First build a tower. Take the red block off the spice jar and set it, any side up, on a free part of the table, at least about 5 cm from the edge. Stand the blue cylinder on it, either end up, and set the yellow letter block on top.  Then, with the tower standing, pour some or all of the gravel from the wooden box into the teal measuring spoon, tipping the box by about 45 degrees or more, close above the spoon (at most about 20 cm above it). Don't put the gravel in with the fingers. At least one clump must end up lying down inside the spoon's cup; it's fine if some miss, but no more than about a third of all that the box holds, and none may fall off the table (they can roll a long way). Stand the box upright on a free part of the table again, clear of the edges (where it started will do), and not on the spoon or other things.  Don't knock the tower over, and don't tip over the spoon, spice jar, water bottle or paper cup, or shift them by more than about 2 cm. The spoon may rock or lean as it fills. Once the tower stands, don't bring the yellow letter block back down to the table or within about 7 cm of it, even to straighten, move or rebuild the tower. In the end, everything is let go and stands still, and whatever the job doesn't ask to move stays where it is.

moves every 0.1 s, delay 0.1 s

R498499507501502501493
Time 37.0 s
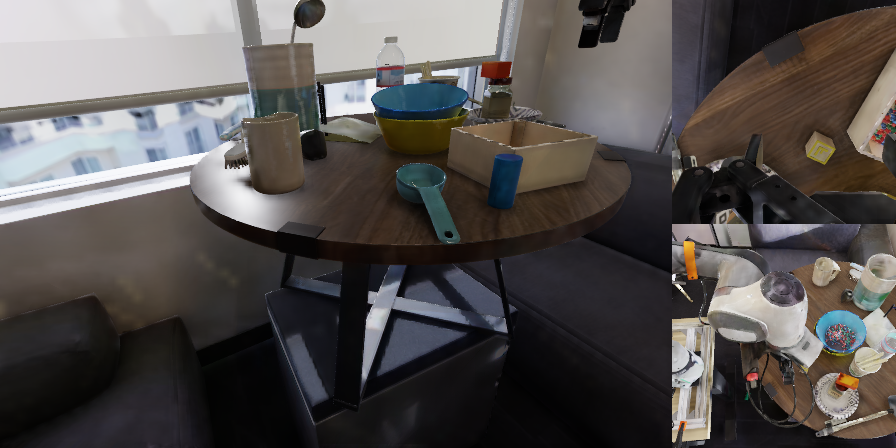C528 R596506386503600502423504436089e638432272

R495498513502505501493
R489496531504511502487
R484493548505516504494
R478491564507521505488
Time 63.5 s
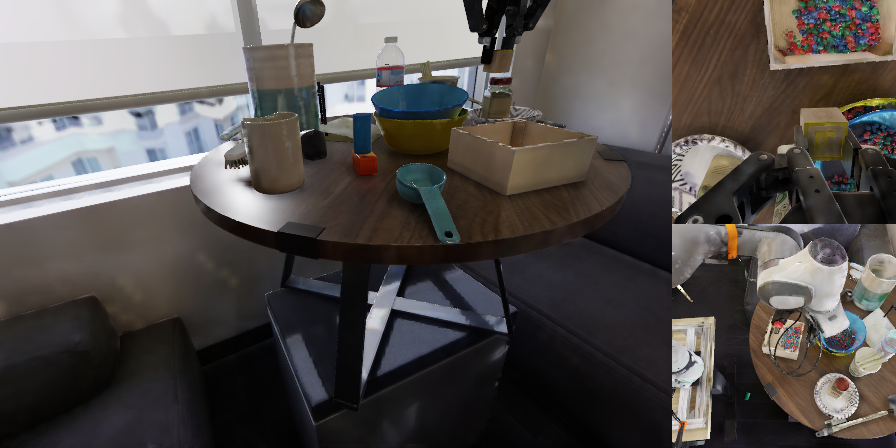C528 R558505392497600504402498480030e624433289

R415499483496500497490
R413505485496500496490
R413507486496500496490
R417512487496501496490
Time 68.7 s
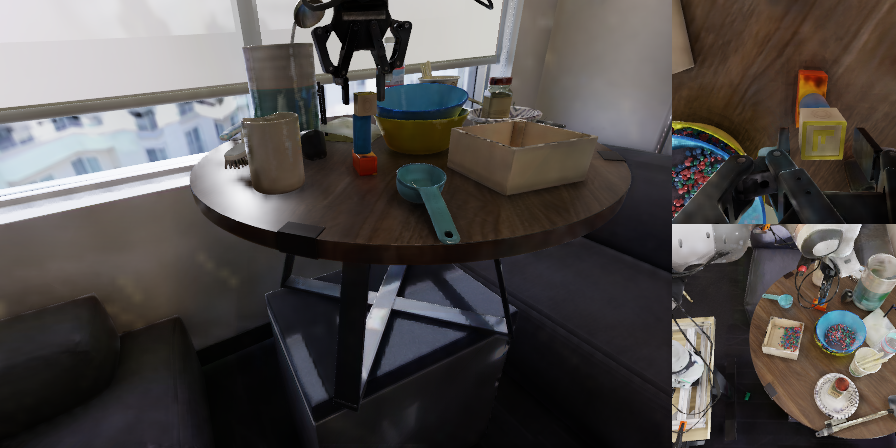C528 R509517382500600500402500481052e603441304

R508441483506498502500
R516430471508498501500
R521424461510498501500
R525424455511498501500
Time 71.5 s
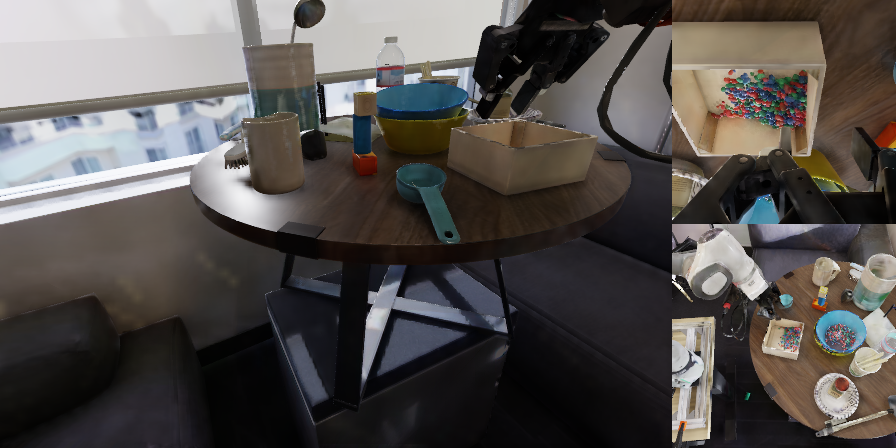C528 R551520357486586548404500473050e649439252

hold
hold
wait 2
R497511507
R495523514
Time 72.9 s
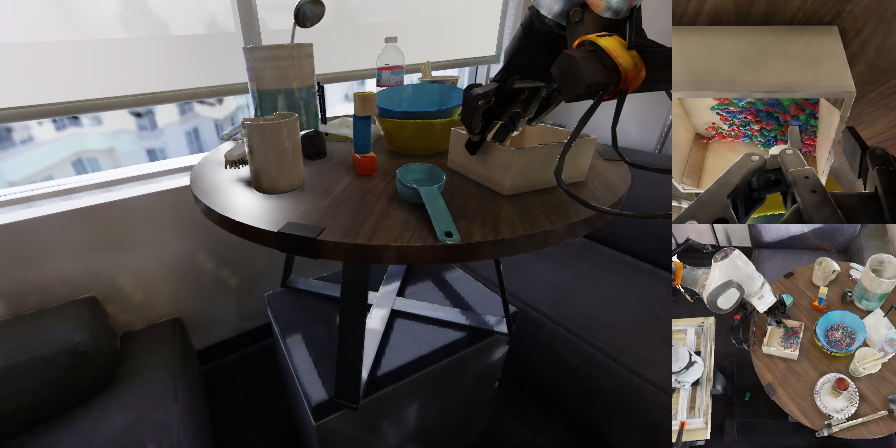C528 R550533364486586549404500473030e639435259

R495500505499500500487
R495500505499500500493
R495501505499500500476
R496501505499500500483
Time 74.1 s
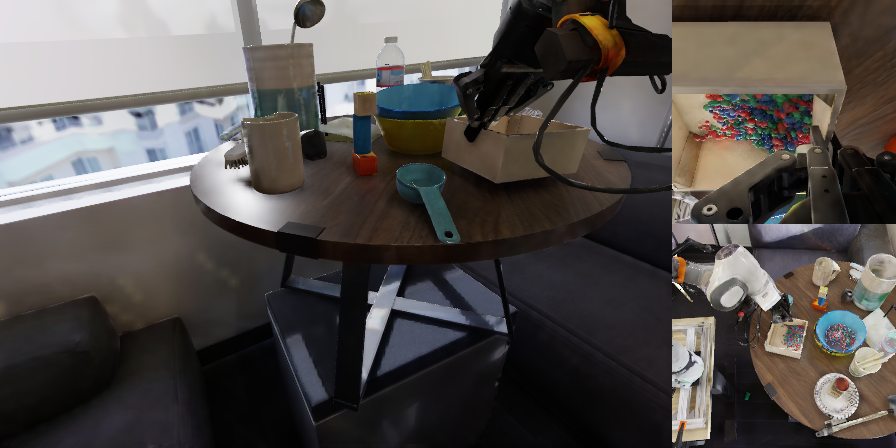C528 R545526367481586547403492475006e641434261

R480442477487500523494
R479443474486500526494
R478444472486500527494
R477445471486499528494
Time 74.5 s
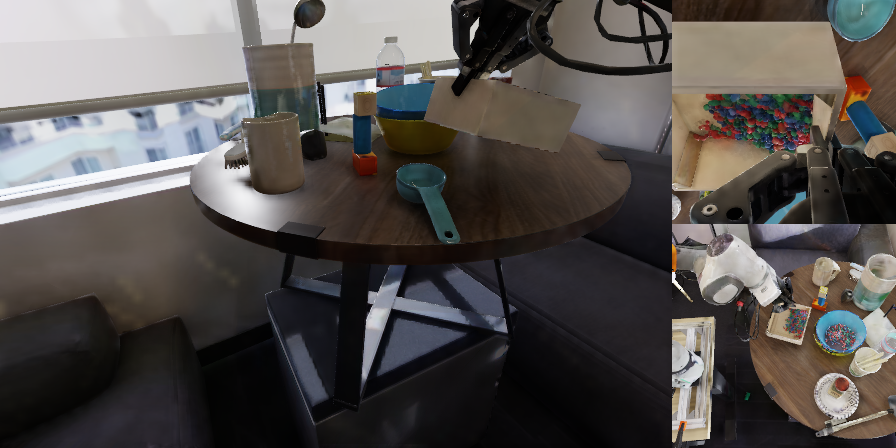C528 R538510364460583539408465481006e650436262

R475447471485499528494
R473447472485498529494
R470456472483497527494
R467464471481496525494
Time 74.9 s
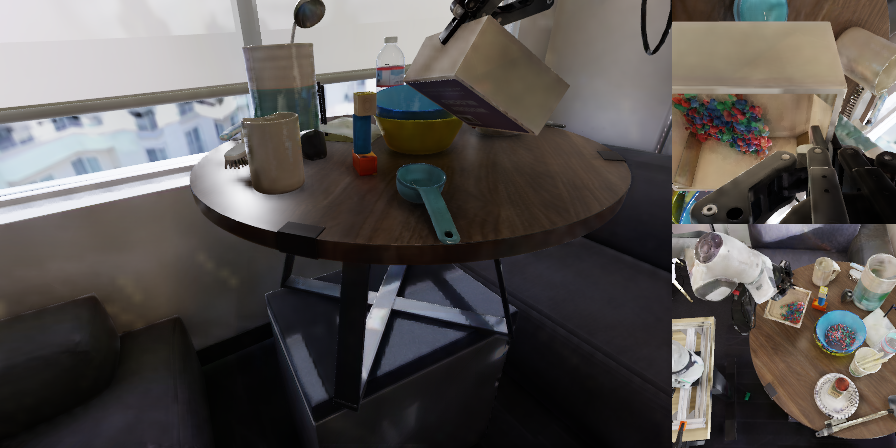C528 R530496358440575528421440490006e658438266

R464476470476494520494
R462484470473492517494
R461490471471490513494
R460494471470488509494
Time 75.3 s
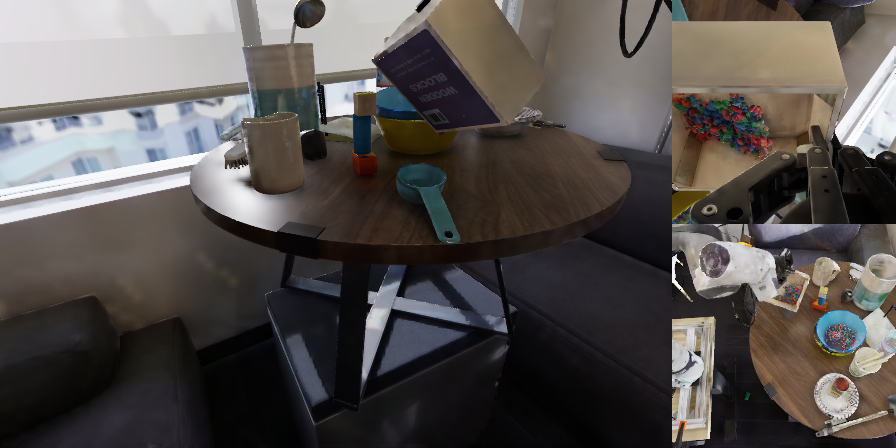C528 R522492353427567512432426502006e662439274

R461498472469486506494
R463501474469485504494
R466505477470485503494
R469508479472485502494
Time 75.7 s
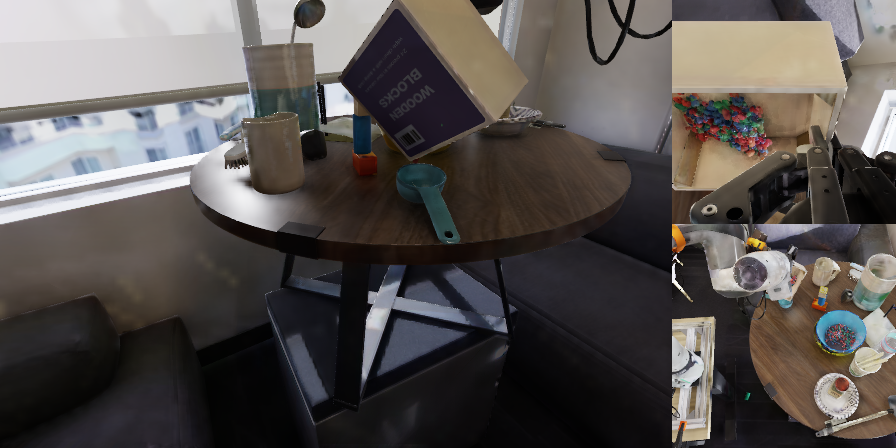C528 R512495346425563482434427520006e655437287

R474505482477488502494
R479501484482490502494
R484494486489492503494
R488489486492494504494
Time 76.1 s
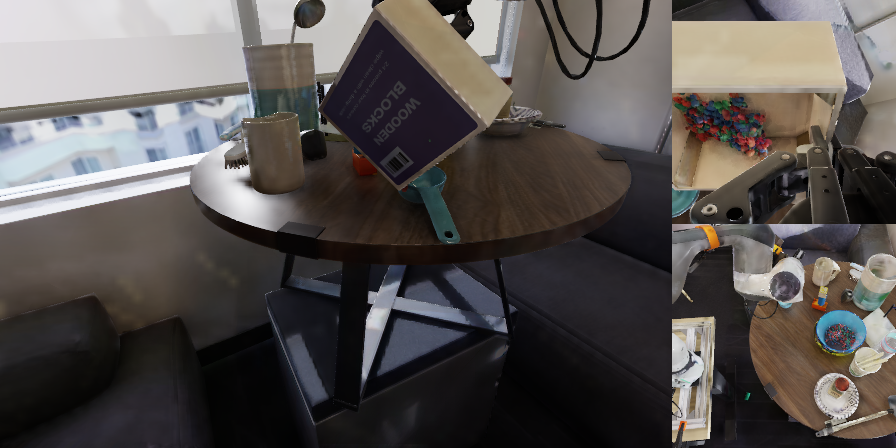C528 R507500345428560466431433527006e646435293

R492486486494495504494
R494485486495495505494
R496485486495496505494
R496485486495496505494
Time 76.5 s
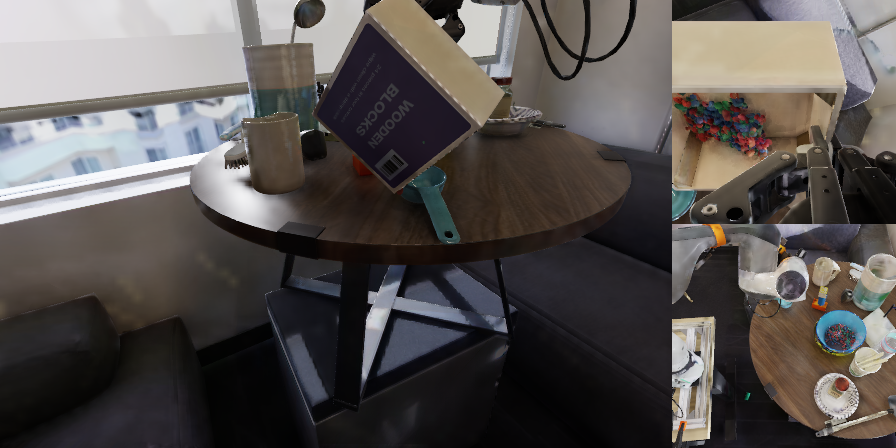C528 R506500345428560464431433527006e643435294

R497488488496497504494
R499491491497497503494
R500494494498498502494
R501497497
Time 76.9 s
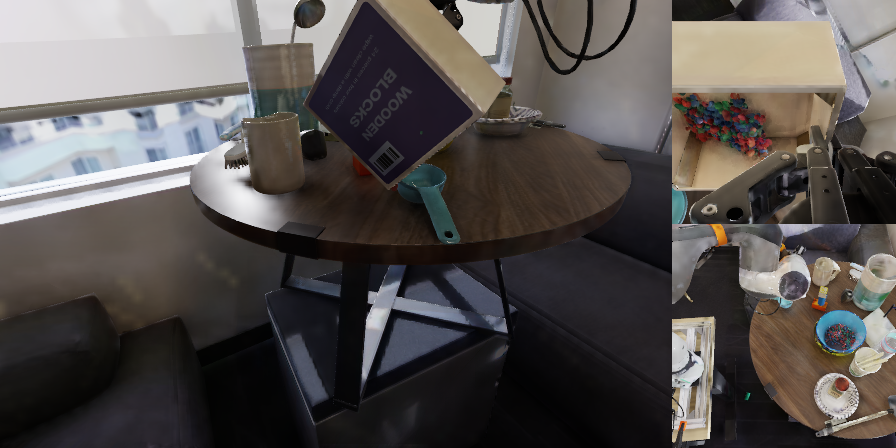C528 R505497342428556460432432528006e643435294

R502498499
hold
hold
hold
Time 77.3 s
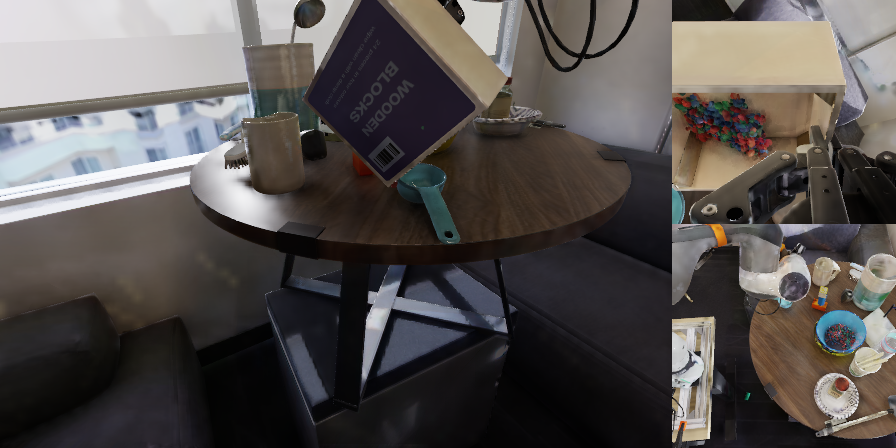C528 R505496342427555459433431528006e644435295

R501502499
R500503499
R500502499
R500502499
R500502499
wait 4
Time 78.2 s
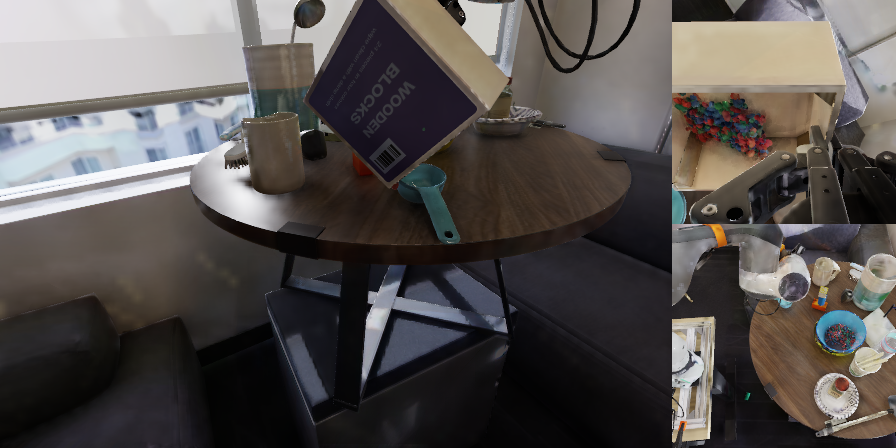C528 R505497341427555459432432528006e644435295

hold
R502500503499501501494
R504500505497500502494
R509501511492500505494
R512502515488499507494
R513504518487499509494
R511505519487500509494
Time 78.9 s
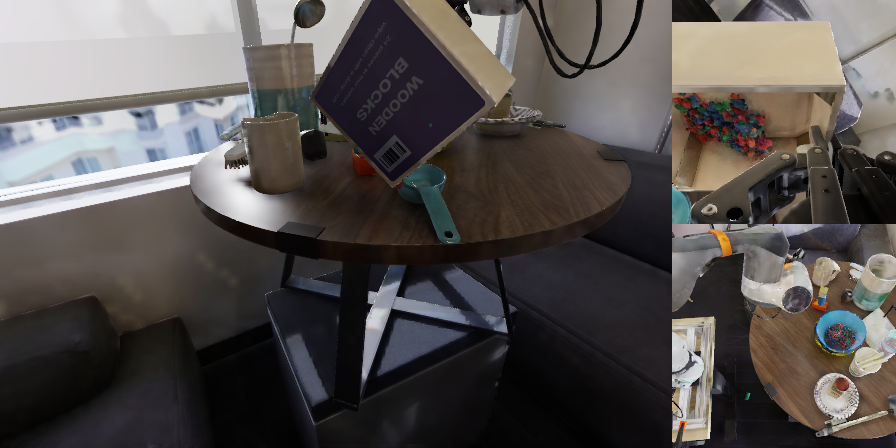C528 R509497344424546454437431535006e644435296

R506504516490500507494
R502502512492500505494
R499501510494500504494
R498500510495500504494
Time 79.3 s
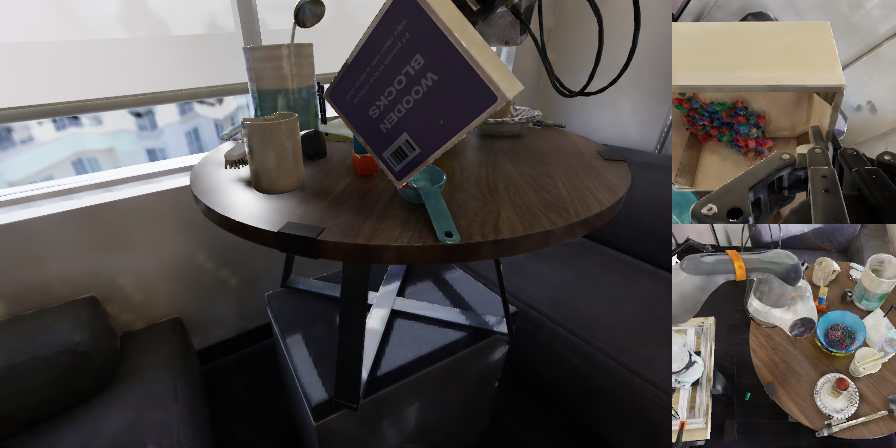C528 R512498347421535449442431542006e643436298

R498499511496500504494
R499499512496500503494
R500498513496500503494
R500498513496500503494
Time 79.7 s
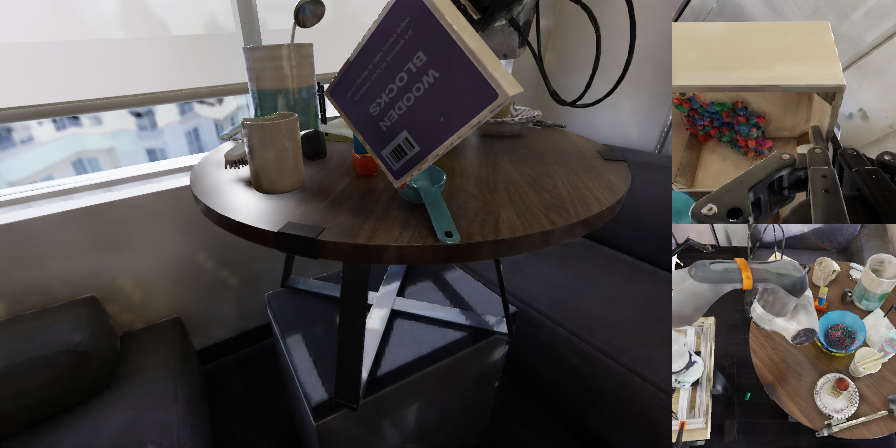C528 R513498348420530448444430546006e641436299

R500498513496500503494
R500498513496500503494
R500499512496500503494
R500499512496500503494
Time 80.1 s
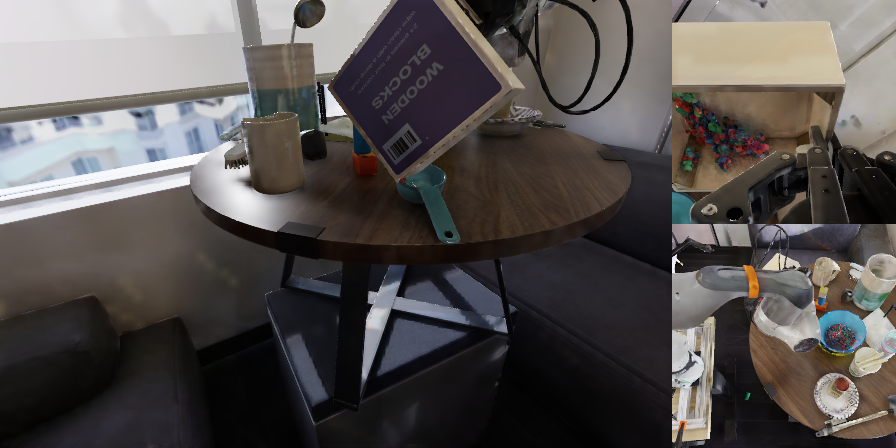C528 R514498350419523446447431550006e638435300

R500500512496500503494
R500500513496500503494
R499501512498500502494
R498502511499500501494
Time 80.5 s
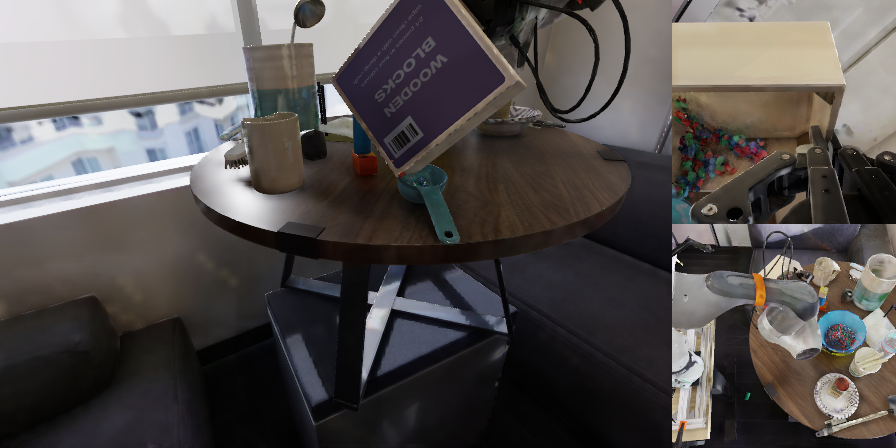C528 R516498353418515445451432554006e632435300

R496501508
R496501507
R496500506
R497499505
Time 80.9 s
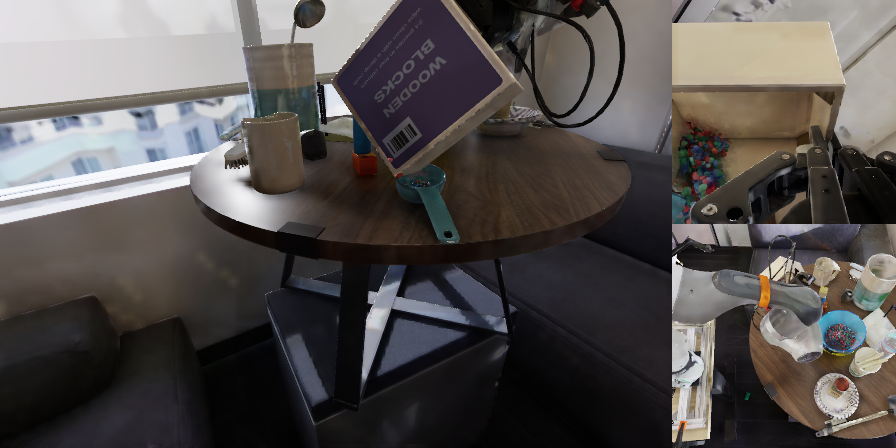C528 R516498353418514445451432555006e628435299

R498499505
R499500503
hold
hold
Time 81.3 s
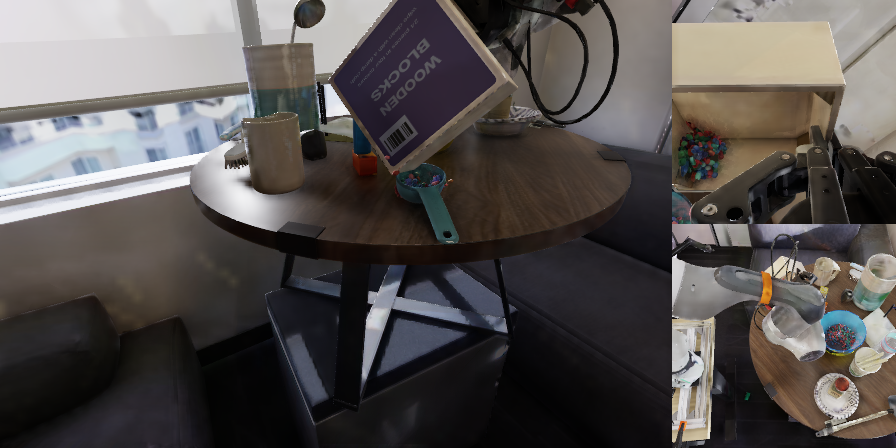C528 R515498355418516445451432554006e625435299

hold
hold
hold
hold
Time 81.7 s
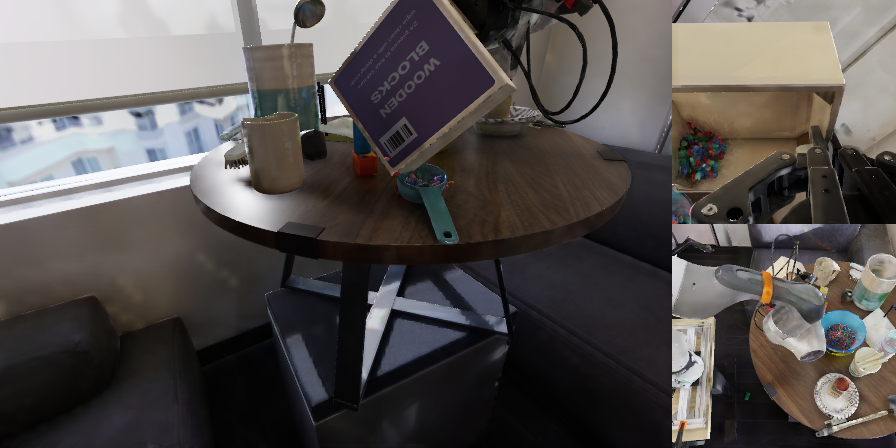C528 R515498355418516445450432554006e625435299

hold
R498498496502500498494
R496498493505500496494
R490496485512500491494
R488492478518500487494
R491486476523501485494
R497482478526501484494
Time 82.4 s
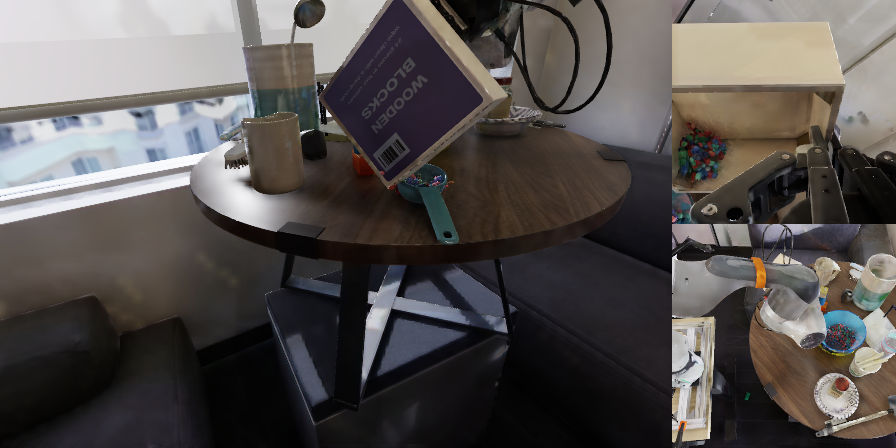C528 R509499350422535447441431542006e633435298

R513481490528501484494
R527484502529501484494
R540487514530502484494
R547489521531502484494
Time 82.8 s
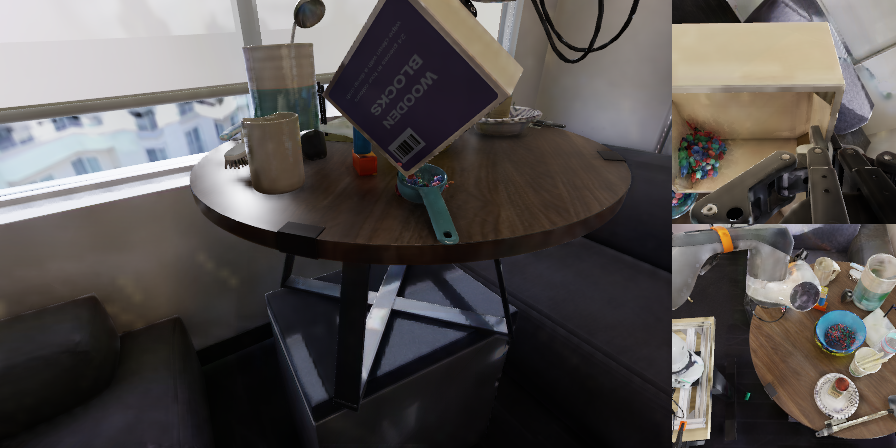C528 R512495347431558456429434524006e643435294

R549492524532501484494
R549494524532501483494
R544504522532501483494
R540513520533500483494
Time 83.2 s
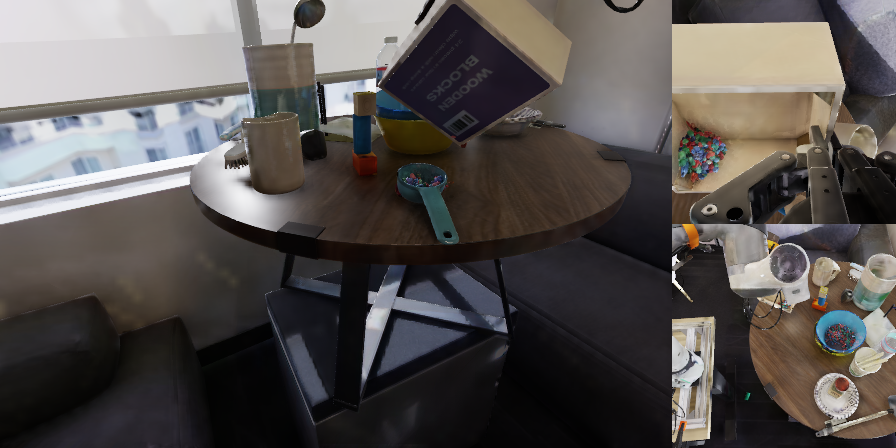C528 R525494353444579475418443504006e651435288

R534526517533500483494
R529534516534499484494
R526539515534499484494
R526540515534498484494
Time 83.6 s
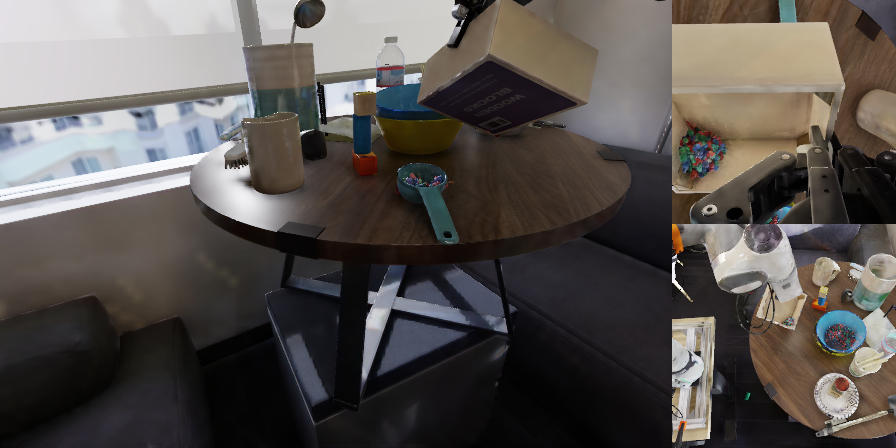C528 R537504358464593503407465487006e653435280

R526539515535498484494
R525537515535497485494
R523536513532497486494
R521535511530496488494
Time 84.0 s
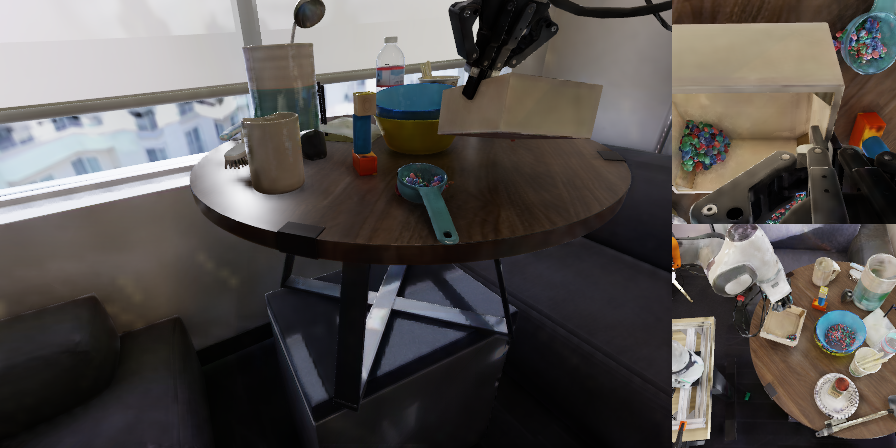C528 R544518362482594530403489478006e651435273

R515531508523496492494
R509529506518496495494
R503521505512496498494
R498516504508497499494
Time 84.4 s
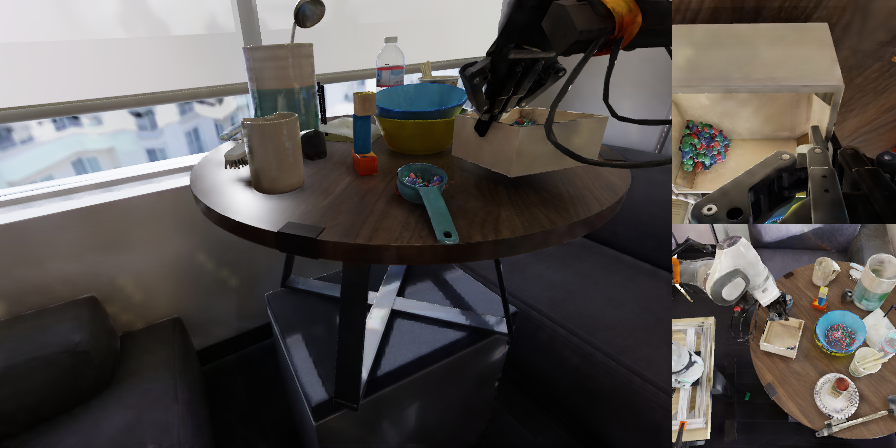C528 R549529363490589545403501477006e648434269

R495508504506497500494
R494503504506497501494
R494499504506496501494
R494498504506496501494
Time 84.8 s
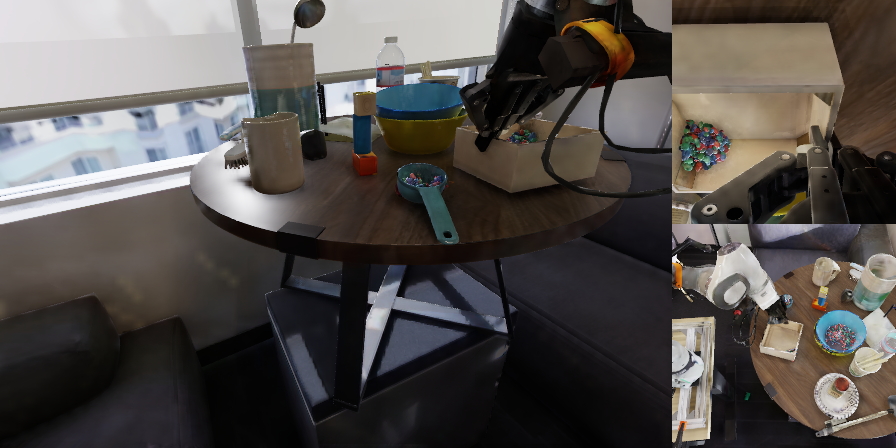C528 R550532363491589546403502477006e646434269

R494497503506496501494
R494497503505497501494
R495498503505497501494
R495498503505497501494
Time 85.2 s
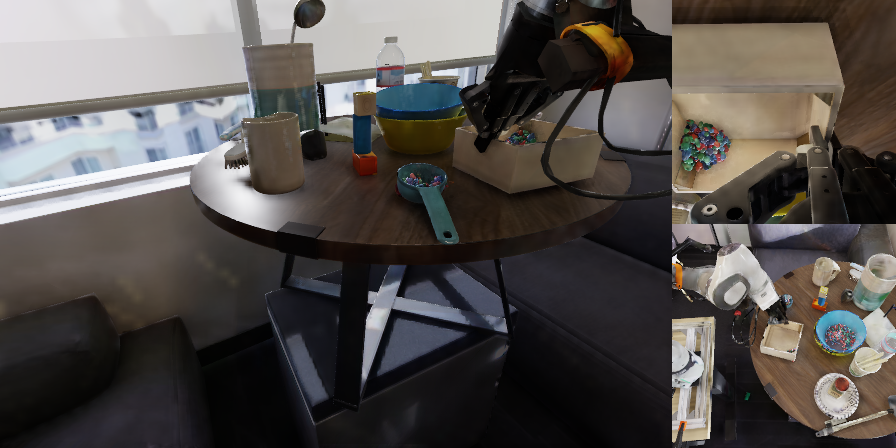C528 R549532364490588547403502476006e645434269

R496498502504497501534
R496498502504497501534
R497493499503498501533
R498489496503498500524
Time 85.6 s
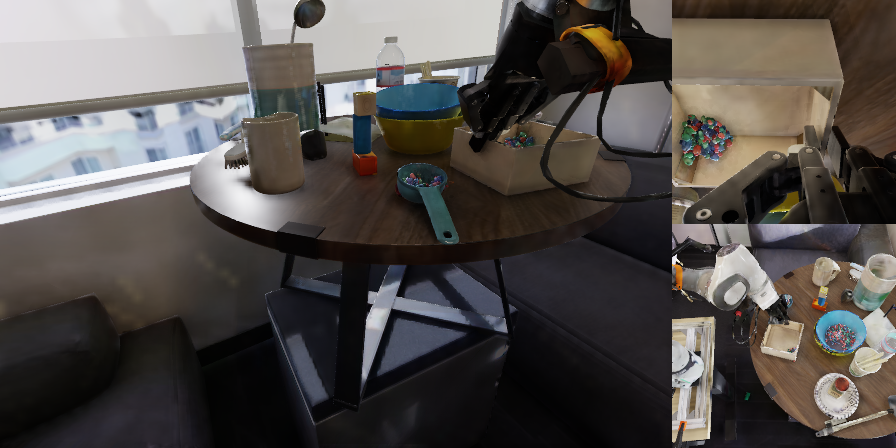C528 R549532364489587548403502475025e646434268

R502478489502499500522
R505467483502499500513
R511454475501499500516
R515444468500499499511
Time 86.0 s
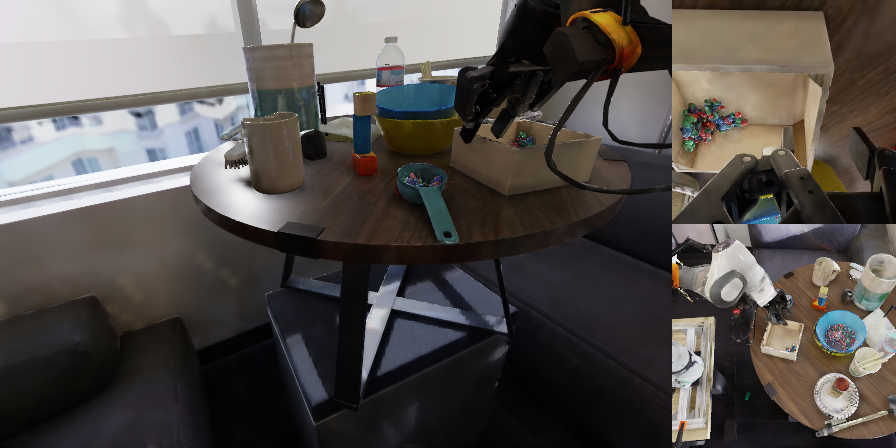C528 R549526362489586550403501475048e650436265

R518441465500498499511
R520441464
R518454469
R515466475498498499500
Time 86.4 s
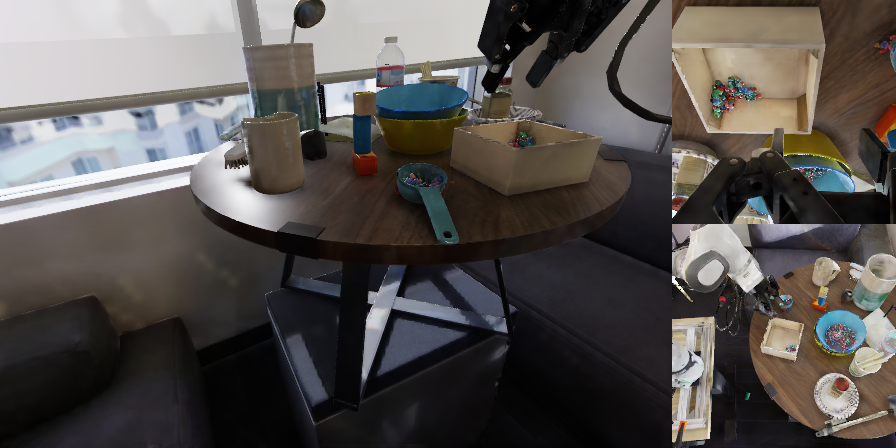C528 R553509355489585552403502476059e660441258

R510482482497498499500
R505492487497498498500
R502498490497497498500
R500500491497497498500
